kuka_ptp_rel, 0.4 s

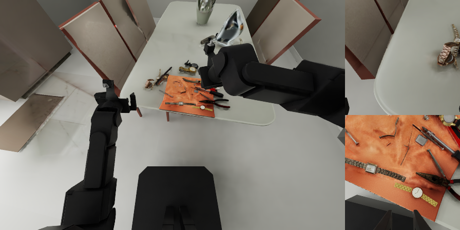R joints -63 32 79 -119 -49 -68 86, 538 -103 179, 42 11 -90, 25 -97 0, 19. L joints -4 -8 2 116 1 1 -42, 540 254 120, 94 7 -33, 3 -99 -13, 99. Torso joints 80. Base. Camera 219 27 491, 50 0 -87, 0 -100 0

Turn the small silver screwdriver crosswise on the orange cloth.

R: GRIP(20.5)
SET_base({forward 19.9, left 1.5, turn_left 0.00})
